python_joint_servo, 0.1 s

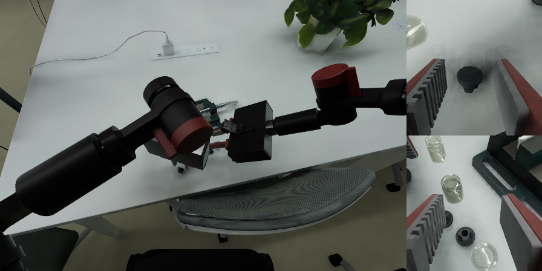R joints -6 101 -63 -44 43 -30 69, 514 -28 65, 17 76 -63, 98 -21 0, 34. L joints -128 -112 143 -60 -16 97 -38, 455 61 35, 6 -2 -100, -31 -95 0, 30. Camera 249 14 533, 51 -2 -86, 0 -100 2
right.servo_j([-0.111, 1.756, -1.097, -0.765, 0.754, -0.529, 1.204])
right.gripper.move(0.034)
left.servo_j([-2.233, -1.961, 2.491, -1.048, -0.280, 1.692, -0.671])
left.gripper.move(0.030)

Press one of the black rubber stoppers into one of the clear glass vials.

right.servo_j([-0.109, 1.759, -1.094, -0.766, 0.757, -0.527, 1.207])
left.servo_j([-2.240, -1.971, 2.492, -1.010, -0.282, 1.679, -0.659])
